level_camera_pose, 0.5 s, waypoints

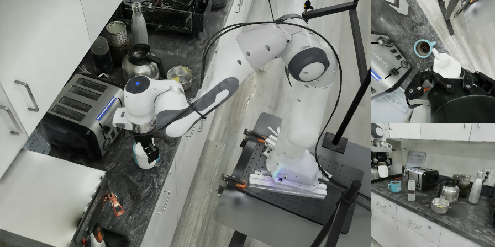R -140 1128 766, -2 100 1, 60 2 -80, 73. Camera 1315, 0 78 62, 100 0 0
R465782442498600501560502420073

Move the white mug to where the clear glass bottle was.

R458804417499600500556500417032
